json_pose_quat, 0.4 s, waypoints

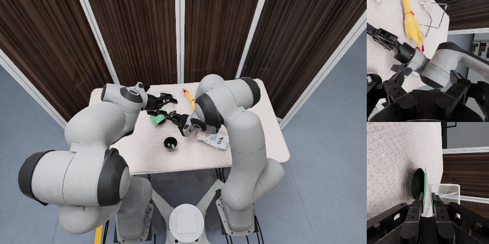R 502 68 59, 48 82 -32, 16 28 95, 15. L 407 41 283, 17 -77 -61, 13 -60 79, 85. Camera -192 21 1113, 52 -4 -85, -7 -100 0
{"right": {"position": [0.502, 0.068, 0.059], "rotation": [0.154, 0.210, 0.784, 0.564], "gripper": 0.015}, "left": {"position": [0.407, 0.041, 0.283], "rotation": [0.436, 0.893, 0.094, 0.048], "gripper": 0.085}}

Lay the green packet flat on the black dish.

{"right": {"position": [0.499, 0.066, 0.037], "rotation": [0.134, 0.220, 0.826, 0.501], "gripper": 0.022}, "left": {"position": [0.407, 0.041, 0.284], "rotation": [0.436, 0.894, 0.089, 0.046]}}
